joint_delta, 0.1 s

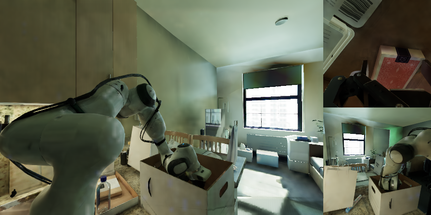R joints 28 59 -27 -111 55 175 21, 606 -107 25, 23 -26 -94, 85 52 6, 81. Camera -105 -336 541, 80 59 1, 59 -80 -1

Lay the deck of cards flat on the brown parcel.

R499525496526501500517501
